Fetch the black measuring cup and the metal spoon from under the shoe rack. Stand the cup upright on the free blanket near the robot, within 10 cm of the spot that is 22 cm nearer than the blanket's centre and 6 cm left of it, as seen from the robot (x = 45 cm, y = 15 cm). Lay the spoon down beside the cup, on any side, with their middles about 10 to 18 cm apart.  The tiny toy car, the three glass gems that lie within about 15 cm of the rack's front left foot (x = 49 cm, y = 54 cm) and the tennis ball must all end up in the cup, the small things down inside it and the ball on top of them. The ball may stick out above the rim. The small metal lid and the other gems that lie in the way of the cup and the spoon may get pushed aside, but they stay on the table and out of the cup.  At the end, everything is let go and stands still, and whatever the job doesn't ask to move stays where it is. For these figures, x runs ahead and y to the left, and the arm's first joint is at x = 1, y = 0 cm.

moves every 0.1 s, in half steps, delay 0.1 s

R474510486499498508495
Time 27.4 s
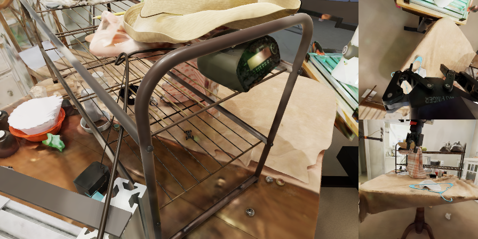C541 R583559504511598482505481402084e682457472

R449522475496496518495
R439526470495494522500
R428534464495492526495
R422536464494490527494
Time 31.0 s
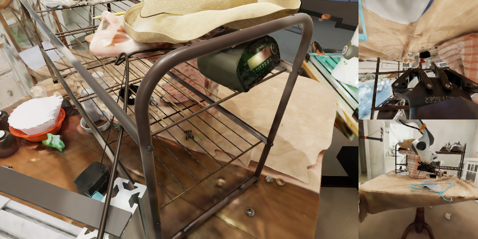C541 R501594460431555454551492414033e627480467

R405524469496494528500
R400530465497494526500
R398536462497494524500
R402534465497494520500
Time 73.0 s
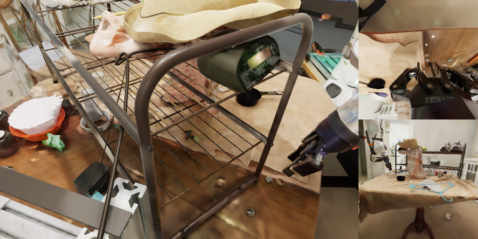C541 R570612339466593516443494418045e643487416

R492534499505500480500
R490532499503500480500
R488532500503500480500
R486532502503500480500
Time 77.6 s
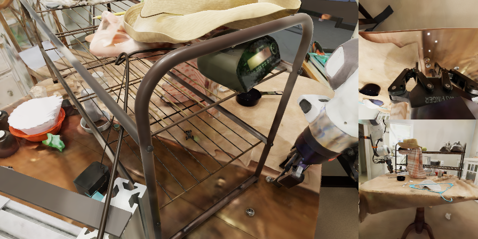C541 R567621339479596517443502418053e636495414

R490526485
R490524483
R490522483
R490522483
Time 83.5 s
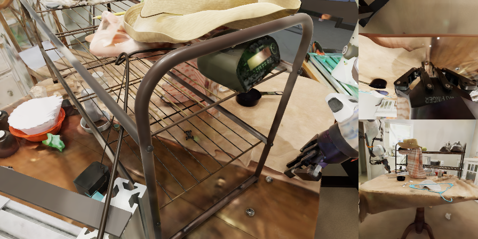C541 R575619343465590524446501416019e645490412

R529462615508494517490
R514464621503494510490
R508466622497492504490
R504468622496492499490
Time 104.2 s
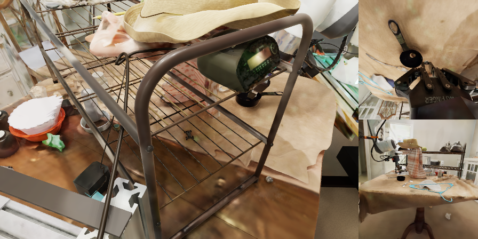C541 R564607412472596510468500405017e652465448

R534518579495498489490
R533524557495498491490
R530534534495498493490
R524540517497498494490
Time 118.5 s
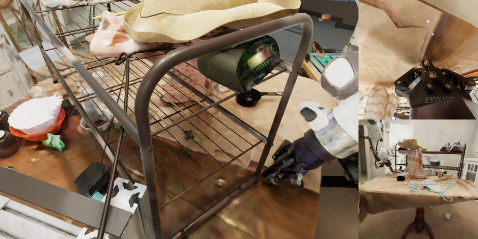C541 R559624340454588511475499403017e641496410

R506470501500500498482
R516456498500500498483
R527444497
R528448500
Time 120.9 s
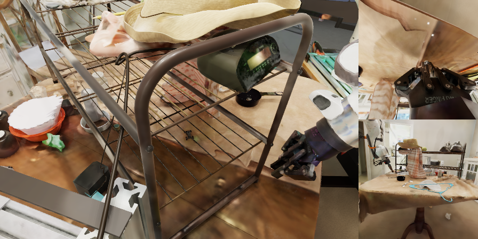C541 R563617340455588512476500403017e644490413

R495500493
R497500494
R499500496
hold
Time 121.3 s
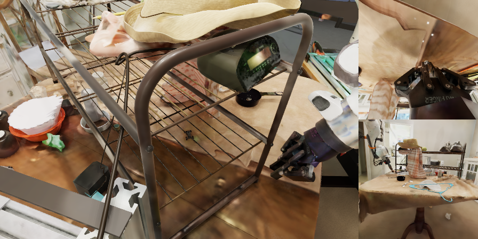C541 R562617339454588512476500403017e644490412

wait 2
R510496499501494506490
R520492499502488512490
R522488529502488512490
R524484564501492508490
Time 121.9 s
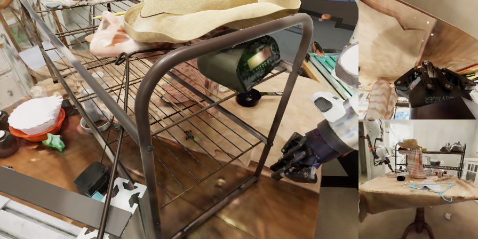C541 R563617338452587511479501402017e644490412

R520478593
R515468613496502499490
R517462619494504497490
R520462622493506495490
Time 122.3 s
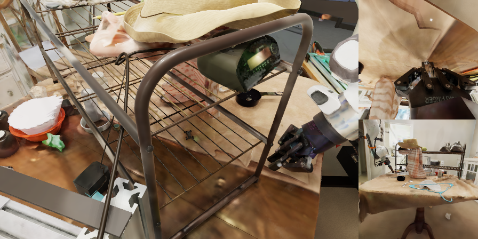C541 R563617348451586511481502402017e646486415

R522468592494504497490
R524472592495504495490
R526474592495504495490
R523474604495504493490
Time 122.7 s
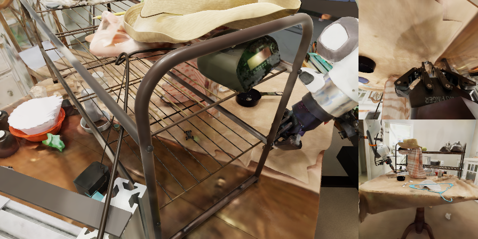C541 R563614361453588511478501402017e646480422

R521476585497502496490
R520474589497500494490
R522474592497500494490
R523474602495500493490
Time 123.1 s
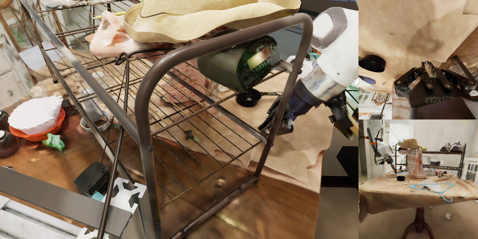C541 R563613372456589512476501403017e647476428

R521476583495500493490
R523476586495502493490
R524474590495502493490
R525476600495502491490
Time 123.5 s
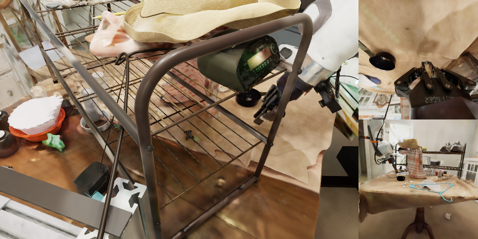C541 R562611384459591511474500403017e648472434

R526478580495502493490
R527478582495502493490
R529476585495504491490
R530476597495504491490
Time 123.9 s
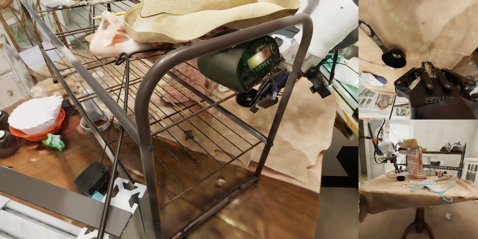C541 R562609396462592512473501404017e649469440

R526478576495502493490
R526478580495502493490
R527480582493504493490
R528480594493504491490
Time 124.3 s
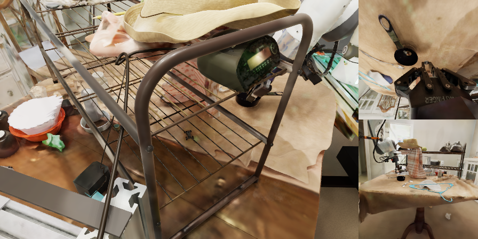C541 R562608407465593512471502404017e651466445

R527482572493504493490
R525500570495502495490
R526514560495502495490
R525522552495502495490
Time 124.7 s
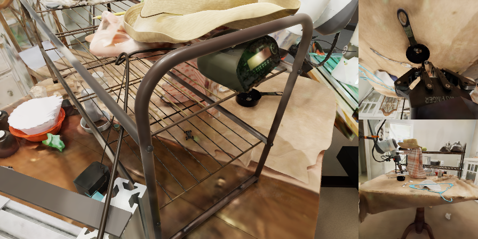C541 R562607418469594512469501405017e652465450

R521532537495500495490
R517538522
R515542510
R513538506
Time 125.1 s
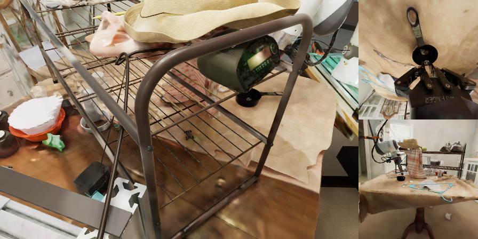C541 R563610424471595511468501405017e650465451

R510534503
R506528503
R502524500
R502524498
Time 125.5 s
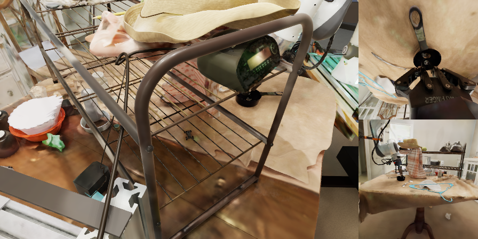C541 R564615425472595510470501405017e647467449

R503524496
R503522496
R503516496
R503510496
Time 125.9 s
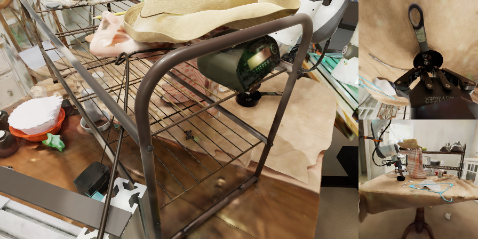C541 R564618425472595510470501405017e645469448

R504504497497504504514
R504502497497504504512
R506502499498504502512
R506502499
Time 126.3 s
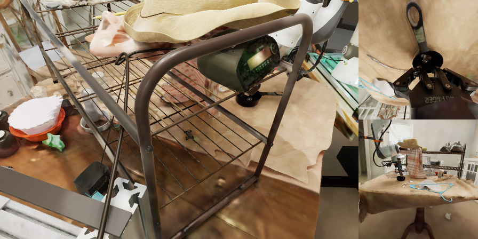C541 R563619424471595510469500405027e644469447

R506502501
R506500503
R506500503
R506500501
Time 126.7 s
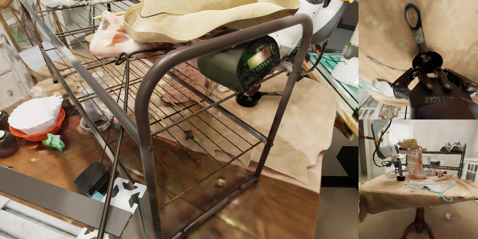C541 R564619424470595510468500405029e644469446

R506500501
R504498501
hold
hold
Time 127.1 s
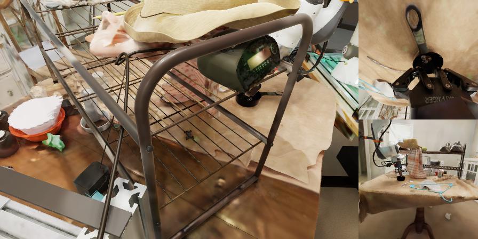C541 R564619424471595510468500405029e645469447

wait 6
R502472500
R506446499
R503422480501500504500
R501408464507498507500
R493428443509498511512
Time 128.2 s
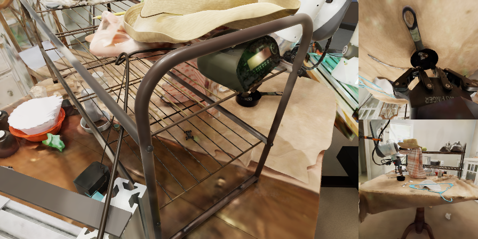C541 R563613422469595508468497405029e648467448

R489456428510500513512
R482484419512502516509
R469502415514504518509
R457508412514504520508
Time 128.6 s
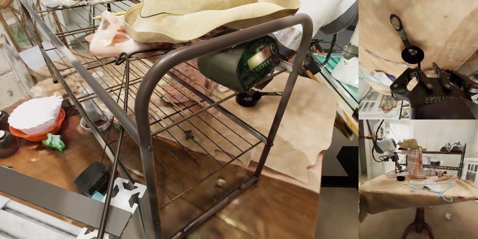C541 R563604411462592509470497405042e654464448

R449514411513504522506
R441520412513504524506
R435524411515504526506
R433526414515504526500
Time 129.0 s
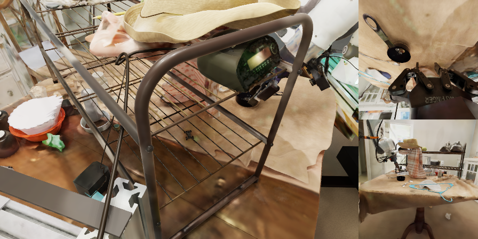C541 R560604397453587513470498405054e652467441

R424532417516504530500
R418536419516502534500
R417536425515502536500
R410542432515502538504
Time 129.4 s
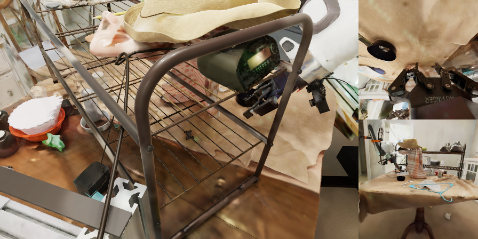C541 R553606386442580517469499405055e649473430

R404546435517502543500
R412542446515502538500
R416544451513502536500
R421540457512500532500
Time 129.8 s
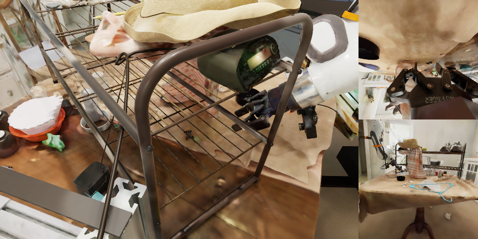C541 R544611379430568523469499405060e647482419

R426536462510500530500
R434532467510500528500
R447524473507500521500
R454522480506500517500
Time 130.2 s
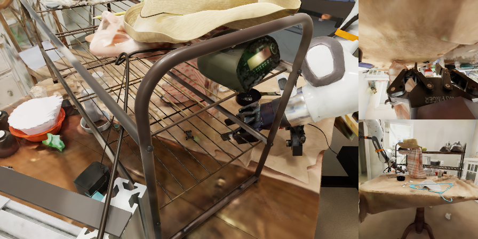C541 R536615375423558525469500405060e644491411

R460518485504500513500
R461516491505500511500
R463516493505500511500
R465518493505500509500
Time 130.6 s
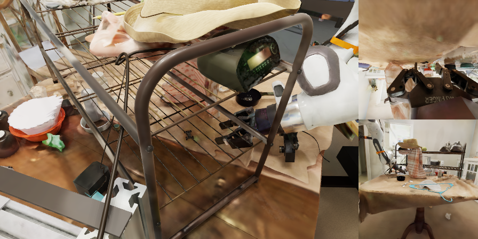C541 R532617374421555526468499405060e643495409

R467518494505500509500
R471518494503500508500
R475516493503500506500
R479514493503500506500
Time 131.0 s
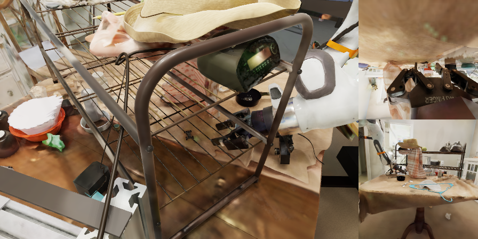C541 R530618374420554526468500405060e642497408

R481510493503500504500
R483510494
R485510494
R484510496
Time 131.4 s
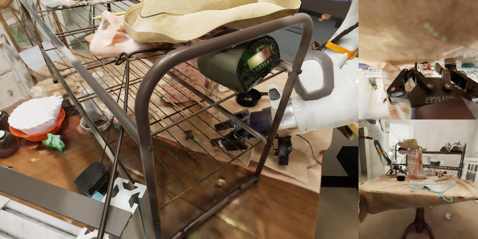C541 R529618374420554526468499405060e642498407

R486510496
R491510495
R497506496
hold
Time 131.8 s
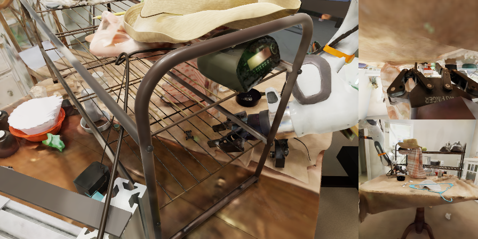C541 R527620373419552527468500405060e641500406

hold
R502496500
R502496502
R502496502
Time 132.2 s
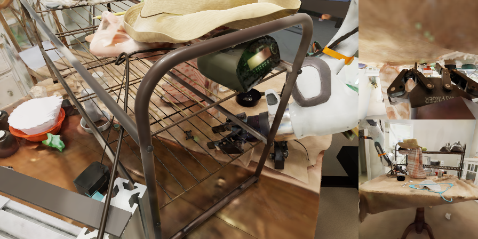C541 R527620373419552527468500405060e641501406

R504496503
R504496501
R504496501
R504496501
R504496503
R504496503
R504496503
R503498504
R503500504
R503500504
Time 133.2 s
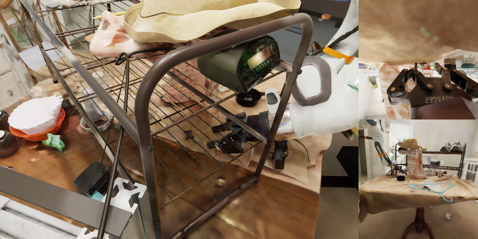C541 R527620373419552527468500405060e641501406

R503500504
hold
hold
hold
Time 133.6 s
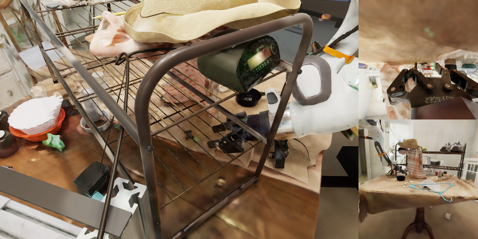C541 R527620373419552527468500405060e641500407

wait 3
R494502501
R490504503
R483506504500498502500
R479506505
R477508503
